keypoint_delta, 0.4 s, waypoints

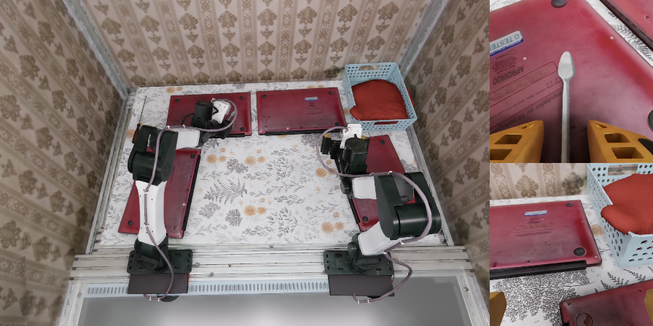R 288 866 571, 9 36 93, 100 -1 -9, 93. L -127 944 709, 38 64 67, 87 0 -49, 31. Camera 976, -5 87 49, 100 5 0

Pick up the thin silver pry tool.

R500500500 L501511501495498505503498500
